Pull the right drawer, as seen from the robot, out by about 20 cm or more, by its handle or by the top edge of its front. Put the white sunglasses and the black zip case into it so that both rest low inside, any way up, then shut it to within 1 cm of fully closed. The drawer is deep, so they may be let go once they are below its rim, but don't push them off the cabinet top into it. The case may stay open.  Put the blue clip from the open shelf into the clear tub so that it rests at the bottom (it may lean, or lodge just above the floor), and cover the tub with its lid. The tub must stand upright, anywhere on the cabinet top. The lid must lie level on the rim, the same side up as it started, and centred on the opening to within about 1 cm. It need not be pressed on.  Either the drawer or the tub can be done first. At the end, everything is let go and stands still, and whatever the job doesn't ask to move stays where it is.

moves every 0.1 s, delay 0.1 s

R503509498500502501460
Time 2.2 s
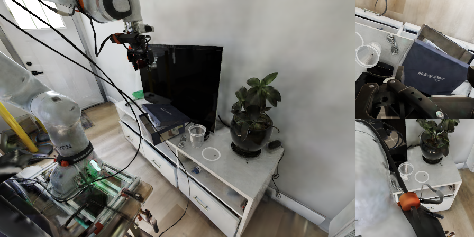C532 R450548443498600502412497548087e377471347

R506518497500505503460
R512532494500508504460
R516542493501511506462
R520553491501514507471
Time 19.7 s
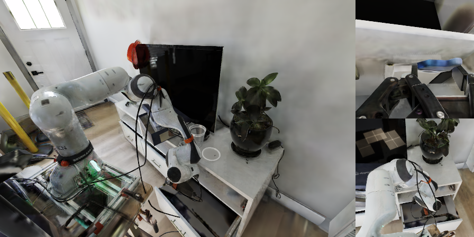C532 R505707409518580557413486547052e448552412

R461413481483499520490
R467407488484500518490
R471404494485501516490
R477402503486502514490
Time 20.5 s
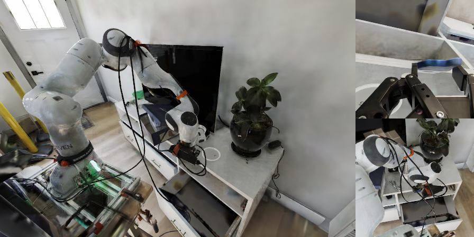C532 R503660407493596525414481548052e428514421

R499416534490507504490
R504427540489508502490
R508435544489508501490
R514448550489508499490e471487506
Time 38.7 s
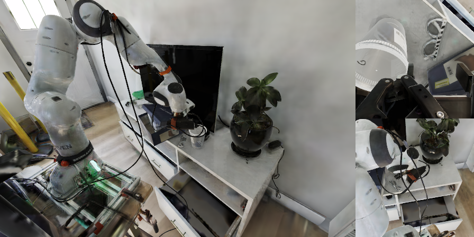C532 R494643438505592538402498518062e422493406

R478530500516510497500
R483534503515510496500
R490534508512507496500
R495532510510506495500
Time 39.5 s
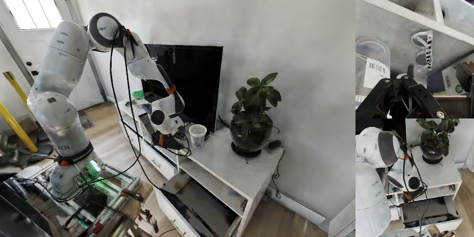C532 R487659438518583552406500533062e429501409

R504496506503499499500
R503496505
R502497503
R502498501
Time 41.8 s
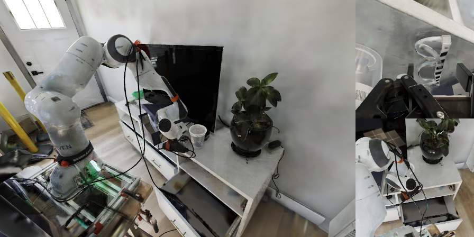C532 R492675450518581555405501530062e430519423

R500504501499503501460
R499504501499502501460
R498504501499501501460
R499503501499500501460
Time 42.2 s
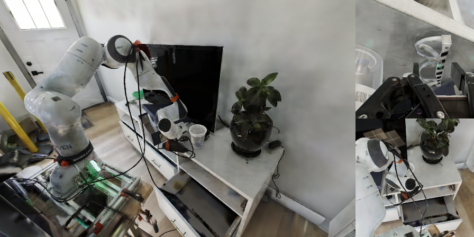C532 R492675451518582555405500532039e429519424

R499491497499500500461e490494504
R499479492500500500470e488484501
R497473491500500500480
R492470491501500501489
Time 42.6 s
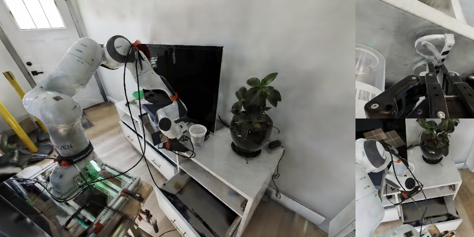C532 R494674450520582553406501533009e427519425

R489474494501499501490
R488479495501499502490
R488484496501498502490
R489488496
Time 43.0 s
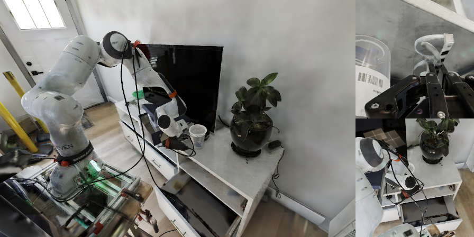C532 R494670449520582553406501534009e425516425

R489490497
R490490497
R492490498
R495491500
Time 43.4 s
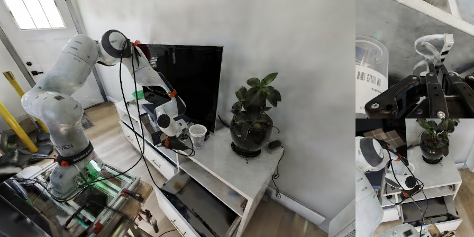C532 R492669448519583553405500533009e424514424

R497494501
R499498500
hold
R501503500
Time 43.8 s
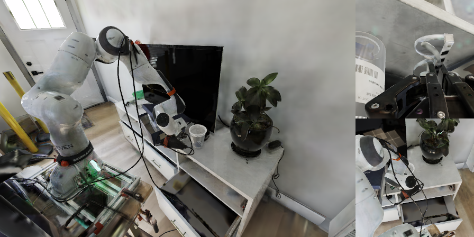C532 R491666448518582554405499532009e424512423

R502503500
R502503500
R502503500
R502503501
R502503501
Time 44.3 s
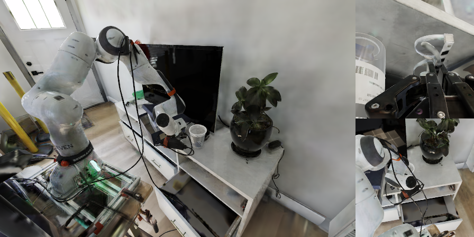C532 R491667448518582554406499533009e424512423

R502502501
R503502501
R503502501
R502502500
R501503500
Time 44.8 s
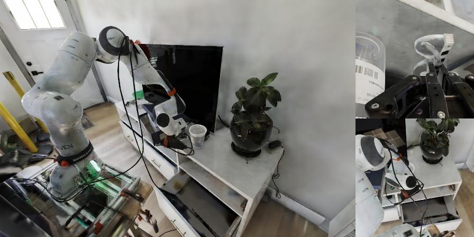C532 R491666448518582555405499533009e424512423

R501503499
R500503499
hold
hold
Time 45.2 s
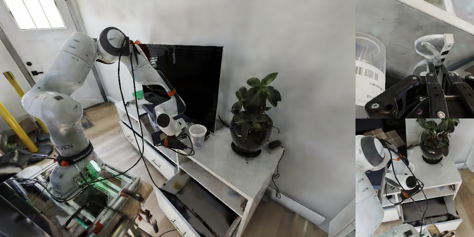C532 R491667448518582554405499532009e425513423

hold
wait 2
R496496495498505499490
R491494489495509498490
R485491479490515498490
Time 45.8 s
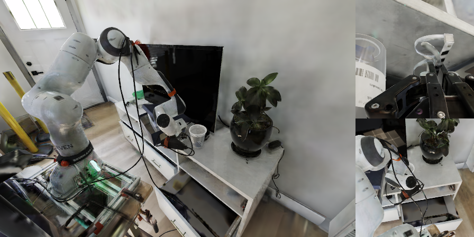C532 R492668447520583553406500535009e423513424

R477487471486519498490
R471484464482523500490e461480510
R467482458481524502490e462481509
R469484452481525506490
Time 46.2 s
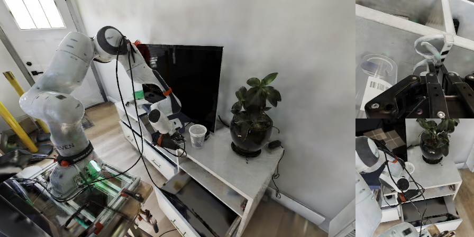C532 R487668437530590533415509552009e419511425

R472488448483526509490
R479498445486524512490
R483507445489521515490
R490519445494516517490
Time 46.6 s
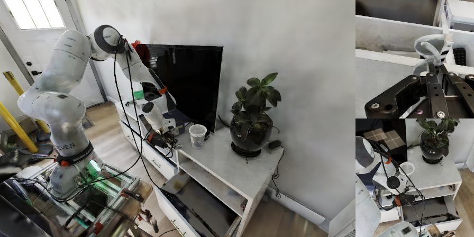C532 R479668422524597509426512567009e420510423

R498527447498513517490e562508455
R506536449503509516490e561517455
R508545450505505515490
R507556455505499516490
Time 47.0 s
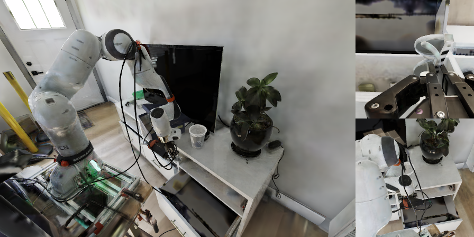C532 R480677406508599508430500572009e437514412

R507564458505494516490
R510571462504488515490
R513575463502484513490
R517579462501481510490
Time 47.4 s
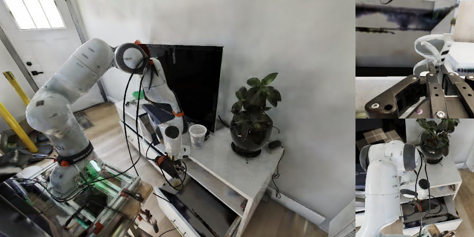C532 R483695393491599514423484562009e450528403

R520582462500478507490
R521584464501477502490
R522585465503475499490
R521583467505476495490
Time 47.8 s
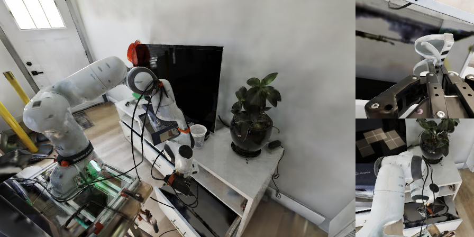C532 R488717383483598512412480543009e457549398

R521581469506477493490
R519576474506480490490
R518572478506483488490e496573454
R515560484504487488490e492562460
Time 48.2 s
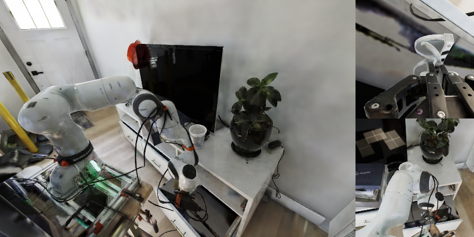C532 R491738374487598515404484521009e458570388

R513550488502491489490
R511533493500495492490
R510519497499497494490
R508510500498498496490
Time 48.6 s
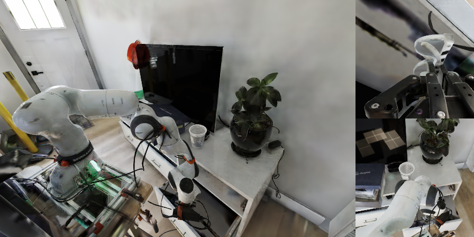C532 R493749370493598517401491513009e457581379

R507504502498499498490
R504502501
R502502499
R500502499
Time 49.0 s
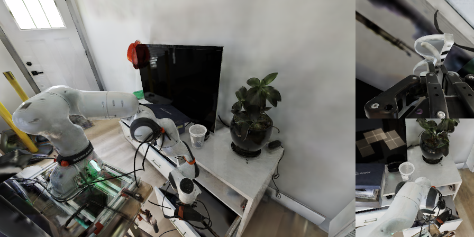C532 R495750371495598517401493513009e456583379

R498503499
R498502499
hold
hold
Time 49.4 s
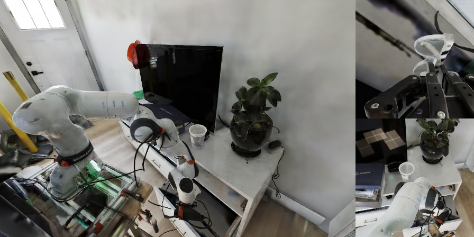C532 R494751371495599516401493512009e456584380

R501499498
R501499499
hold
hold
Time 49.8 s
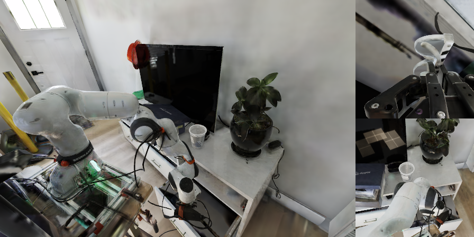C532 R495751371495599515401493513009e456584380

hold
hold
R499499501501500500540
R499499501501500500540
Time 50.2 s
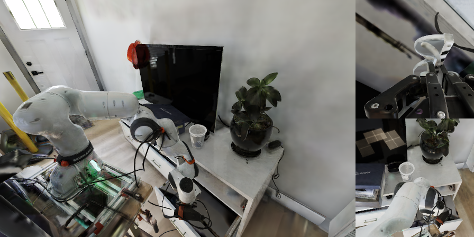C532 R495751371495599515401493513010e456584380

R499499501501500500540
R499499501501500500532
R500488503505501500525
R501477506508502499516
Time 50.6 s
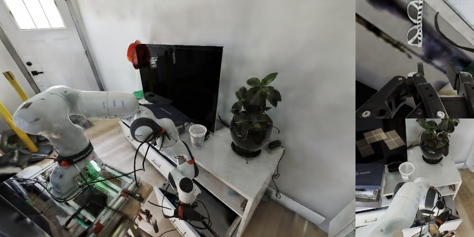C532 R495751371495599515401493514046e456583380

R498461513509501500507
R495447520510499502500e523440480
R489434529508496504500e522426490
R484425535506494505500
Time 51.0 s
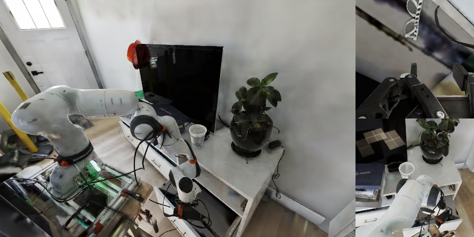C532 R496743374496598521401493515054e459574379

R477419540503490506500
R471415543500487506500
R467413546498484506500
R465412547496482506500
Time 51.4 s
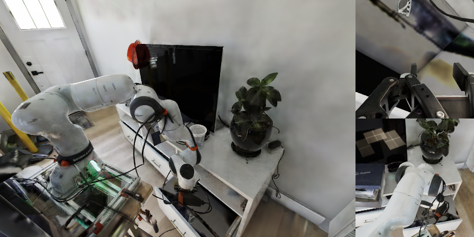C532 R493724386491597523401489506054e461555384

R465413548495481504500
R466413546494481503500
R469415544493480500500
R472417543492479498500
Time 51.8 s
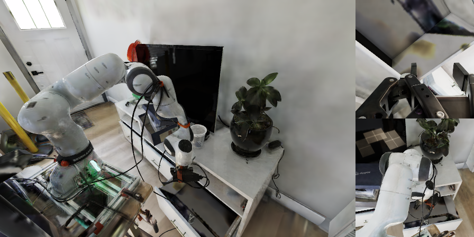C532 R487702403485597518402488487054e455534397

R477420544492479495500
R480422545492478493500e448430530
R487427547493479491500e446437526
R492430549493479489500
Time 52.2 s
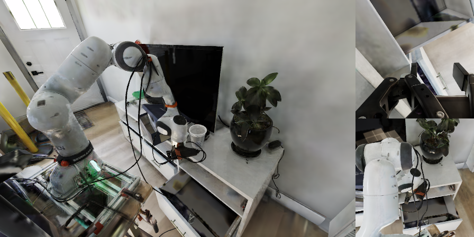C532 R483683420489599509406492467054e442517409

R501435549494480487500
R508439550494481485500
R518446551494482485500
R526451550494484485500
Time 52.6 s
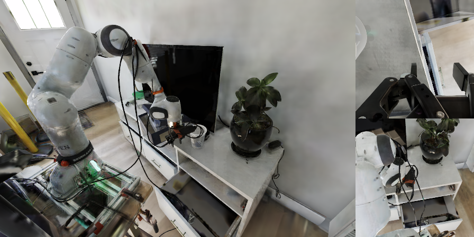C532 R485666438502600503414503449054e426507417

R535457549493486486500
R544463549493488487500
R549471548492490489500e482514521
R553479545492491490500e491524522
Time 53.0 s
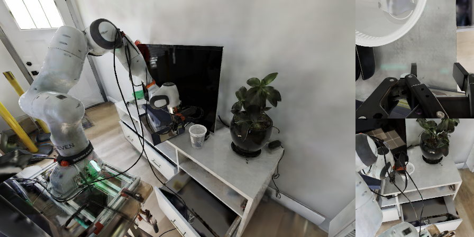C532 R496652454516599499423512438054e416505423

R553491539491493492500
R553499534491494492500
R546510526491496494500
R540519520492497495500
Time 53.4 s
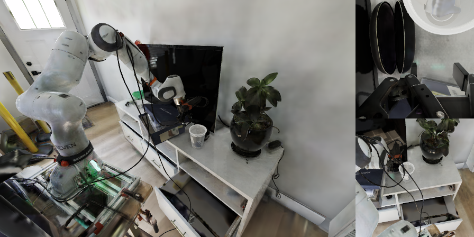C532 R509648466523597495428514432054e414511428

R527518512493498497500
R518514506495499498500
R511508502497499499500
R507503500
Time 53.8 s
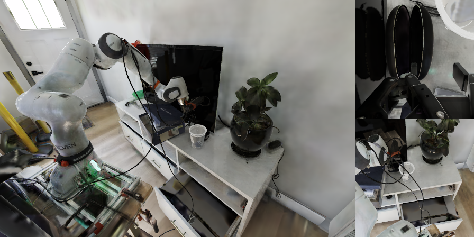C532 R515652469526596491429513431054e415519432

R505500500
R504500499
R504500499
R503501499
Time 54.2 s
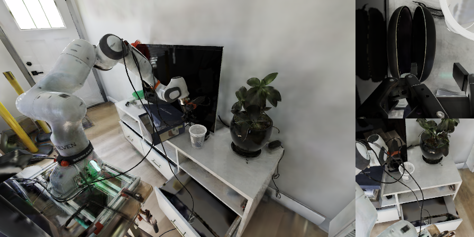C532 R515652469526596490430512430054e415520432

R501502499
R500502500
R498502501
R498501502
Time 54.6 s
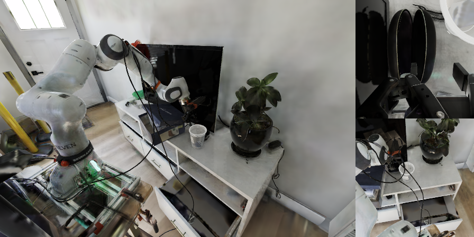C532 R516652468526596490429512430054e416520432

R498501502
R499500502
hold
hold
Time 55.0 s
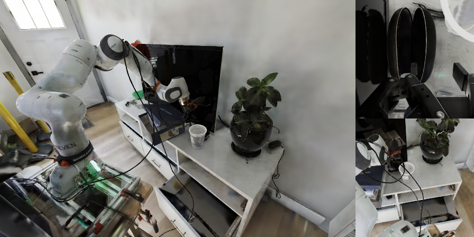C532 R516653469526596490430512430054e416520432

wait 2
R502506499
R503512498501500499500
R508525496502500497500
R512536495504500495500
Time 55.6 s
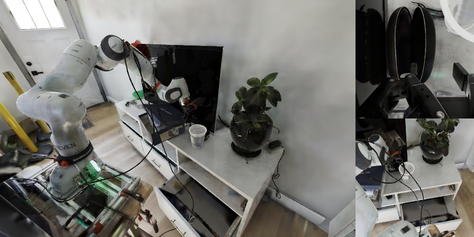C532 R516655468526596490429512430054e418522432

R516544496503500495500
R518549496503500496500
R517542499502500497500
R516535502502500497500
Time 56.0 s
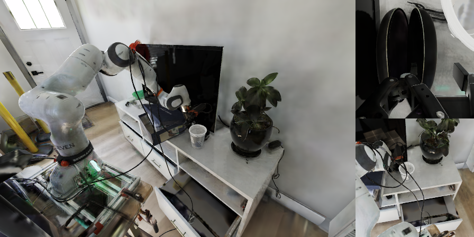C532 R519668466528596491429514431054e422530432

R513522504502499497500
R510513506502499497500
R507505506502499498500
R505502505
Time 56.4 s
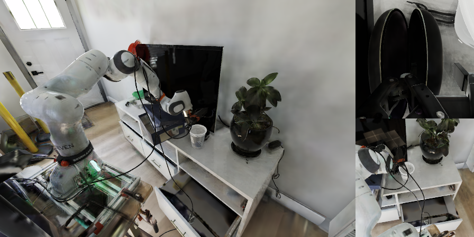C532 R521673466528595491429515431054e425536433

R504500504
R503500503
R502501502502500499460
R502501502502500499460
